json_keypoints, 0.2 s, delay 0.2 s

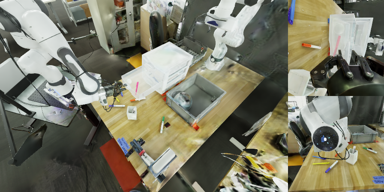R 563 53 209, 58 75 -34, 21 27 94, 32. Camera 861 -492 924, -16 57 -81, 97 26 0
{"arm": {"points": [494.0, -36.4, 249.2, 557.7, 46.1, 184.4, 568.4, 59.8, 233.0]}}

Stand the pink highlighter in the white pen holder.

{"arm": {"points": [479.1, -38.3, 318.1, 538.5, 27.4, 232.9, 560.2, 44.5, 277.4]}}
